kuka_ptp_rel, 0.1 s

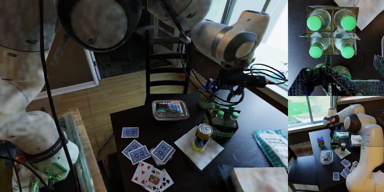R joints -33 41 24 -87 -19 124 -52, 685 -173 189, 0 1 -100, -75 66 1, 74. Camera 161 -405 629, 38 66 -65, 85 -52 -3

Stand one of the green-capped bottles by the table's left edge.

PTP_REL {A1 0.05, A2 0.43, A3 -0.17, A4 -0.02, A5 -0.15, A6 0.57, A7 -0.03}
GRIP(45.2)
